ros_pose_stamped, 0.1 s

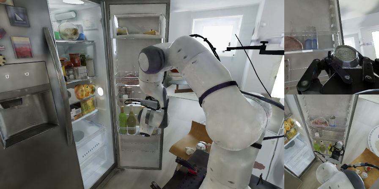R 572 -388 1044, 38 -80 47, -88 -47 -9, 67. Camera -34 433 1384, 64 -70 -32, -74 -68 0
pose: {position: {x: 0.5719, y: -0.3876, z: 1.0437}, orientation: {x: 0.421, y: -0.298, z: 0.747, w: 0.420}}
gripper: {position: 0.0670}

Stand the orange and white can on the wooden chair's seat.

pose: {position: {x: 0.5508, y: -0.3999, z: 1.0361}, orientation: {x: 0.426, y: -0.341, z: 0.728, w: 0.415}}
gripper: {position: 0.0270}
